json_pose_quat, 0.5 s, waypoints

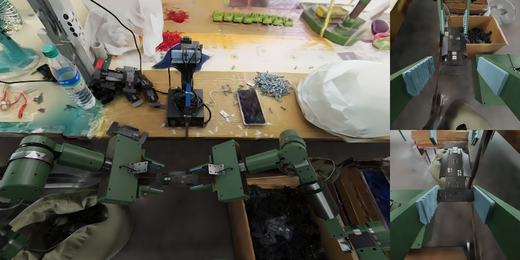R 423 -72 711, 0 80 -60, 100 0 0, 49. L 422 38 743, -1 -67 -75, -100 0 1, 70. Camera 262 -39 1267, 52 -6 -85, -6 -100 4
{"right": {"position": [0.423, -0.072, 0.711], "rotation": [0.318, -0.631, -0.632, -0.318], "gripper": 0.049}, "left": {"position": [0.422, 0.038, 0.743], "rotation": [0.257, 0.661, -0.660, 0.248], "gripper": 0.070}}

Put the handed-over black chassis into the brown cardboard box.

{"right": {"position": [0.403, -0.139, 0.666], "rotation": [0.288, -0.688, -0.575, -0.335], "gripper": 0.015}, "left": {"position": [0.488, 0.102, 0.782], "rotation": [0.243, 0.619, -0.717, 0.208]}}
